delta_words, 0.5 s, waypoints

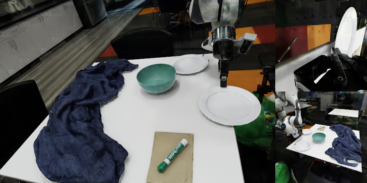R 233 441 547, -23 64 -74, -17 -77 -61, 4. Camera 465, -13 59 80, 98 22 0

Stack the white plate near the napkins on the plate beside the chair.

R right 5 up 44 away 36 tipnear 3 cw 2 close 4
